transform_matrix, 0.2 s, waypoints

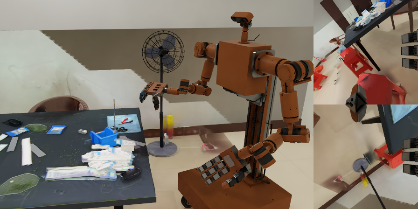R 410 -521 100, -30 -2 -95, 32 94 -12, 114, tips -129 -30 147, -227 -163 111, -204 -195 108, -177 -222 95. L 448 394 -11, 91 31 -26, 32 -95 -3, 121, tips -131 38 143, -216 178 107, -191 209 105, -161 232 94. Base. Camera 1233 1378 857, -38 -86 -34, -91 41 0
right matrix: -0.900 0.316 -0.300 0.410 0.338 0.941 -0.024 -0.521 0.274 -0.123 -0.954 0.100; gripper: 0.114; thumb: -0.129 -0.030 0.147; index: -0.227 -0.163 0.111; middle: -0.204 -0.195 0.108; ring: -0.177 -0.222 0.095
left matrix: 0.252 0.316 0.915 0.448 0.054 -0.948 0.313 0.394 0.966 -0.030 -0.256 -0.011; gripper: 0.121; thumb: -0.131 0.038 0.143; index: -0.216 0.178 0.107; middle: -0.191 0.209 0.105; ring: -0.161 0.232 0.094
base: 0.000 0.000 0.000

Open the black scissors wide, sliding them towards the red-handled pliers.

right index: -0.227 -0.162 0.111; ring: -0.176 -0.221 0.095
left index: -0.216 0.177 0.107; ring: -0.160 0.232 0.095
base: 0.009 0.004 0.017
